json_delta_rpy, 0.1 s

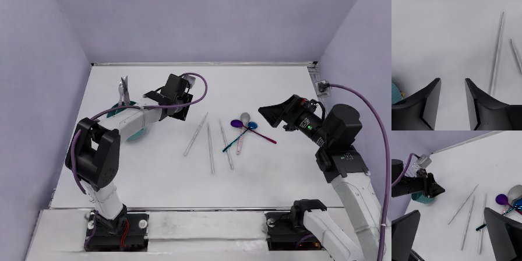R 284 -193 287, 84 52 -16, 33 -73 -60, 90. L 402 103 105, 60 -17 -78, -35 -94 -6, 36. Camera -110 43 857, 50 -1 -87, -1 -100 0

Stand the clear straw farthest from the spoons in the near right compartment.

{"left": {"position": {"x": 0.2, "y": -12.4, "z": -5.3}, "rotation": {"roll": 1.3, "pitch": 3.8, "yaw": -0.6}}}
